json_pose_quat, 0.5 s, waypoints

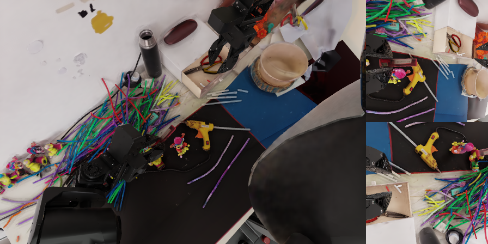R 363 -138 190, 8 33 -94, 99 -11 4, 32. L 305 161 164, 5 -70 -72, -100 -8 1, 16. Camera 159 195 754, 23 -21 -95, -68 -73 0
{"right": {"position": [0.363, -0.138, 0.190], "rotation": [0.100, -0.733, -0.658, -0.142], "gripper": 0.032}, "left": {"position": [0.305, 0.161, 0.164], "rotation": [0.259, 0.683, -0.625, 0.274], "gripper": 0.016}}

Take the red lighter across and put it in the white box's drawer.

{"right": {"position": [0.356, -0.097, 0.200], "rotation": [0.137, -0.707, -0.680, -0.134], "gripper": 0.034}, "left": {"position": [0.342, 0.018, 0.169], "rotation": [0.272, 0.651, -0.654, 0.272], "gripper": 0.000}}
